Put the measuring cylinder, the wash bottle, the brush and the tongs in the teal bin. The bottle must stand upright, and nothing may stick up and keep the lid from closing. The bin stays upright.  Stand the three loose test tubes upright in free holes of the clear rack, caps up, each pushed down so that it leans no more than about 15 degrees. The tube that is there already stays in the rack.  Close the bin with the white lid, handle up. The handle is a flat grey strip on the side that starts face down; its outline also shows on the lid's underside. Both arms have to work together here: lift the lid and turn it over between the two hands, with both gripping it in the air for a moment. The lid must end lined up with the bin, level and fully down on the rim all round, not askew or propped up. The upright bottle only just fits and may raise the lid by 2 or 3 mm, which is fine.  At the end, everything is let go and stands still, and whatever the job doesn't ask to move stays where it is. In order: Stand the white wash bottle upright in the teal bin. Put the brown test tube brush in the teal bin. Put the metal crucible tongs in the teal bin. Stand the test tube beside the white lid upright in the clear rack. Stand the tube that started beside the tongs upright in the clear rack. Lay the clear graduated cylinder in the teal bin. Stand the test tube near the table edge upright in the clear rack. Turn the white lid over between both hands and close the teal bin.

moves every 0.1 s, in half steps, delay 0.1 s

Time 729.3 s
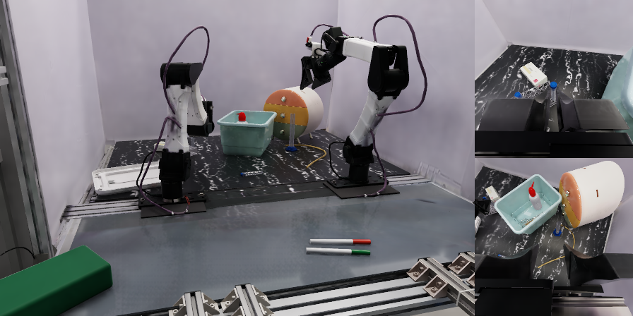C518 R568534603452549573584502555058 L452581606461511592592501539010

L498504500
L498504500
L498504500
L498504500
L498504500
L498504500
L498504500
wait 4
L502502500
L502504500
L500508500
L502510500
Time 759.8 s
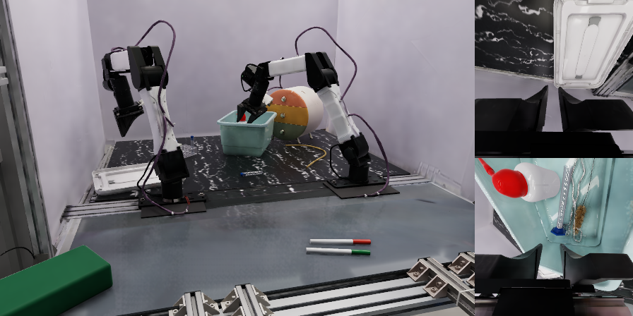C518 R507569617471586543576547456042 L398573560519598506541498409023

R534382455515486508500
R545404435512478500500
R555422417509472495500
R548444424507474495500
R534462416505470491500
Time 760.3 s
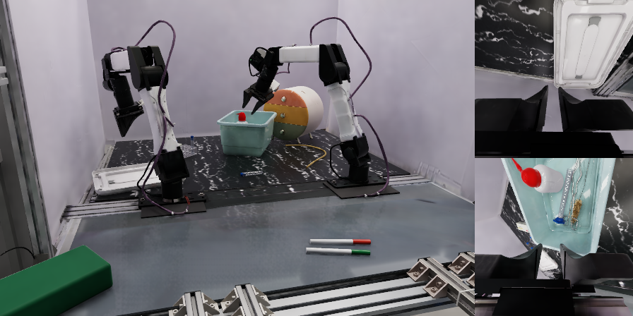C518 R514558608469584545580548464042 L398573560519598506541498409023

R525474409505466489500
R523480396502462488500
R520476416503468492500
R516474417505468493500
R512476415505468491500
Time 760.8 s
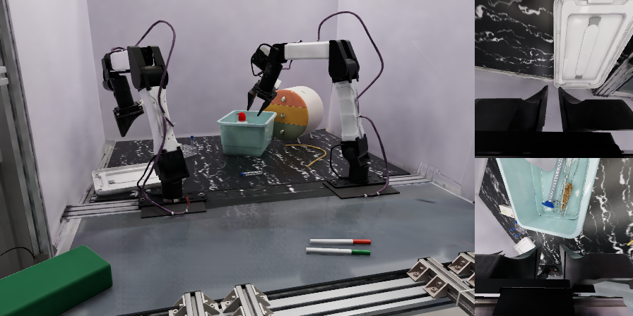C518 R517558593469587539589541479042 L398573560519598506541498409023

R510488402504464487500
R507492398504456485500
R511494406506452483500
R511498422506448483500
R510502432505446481500
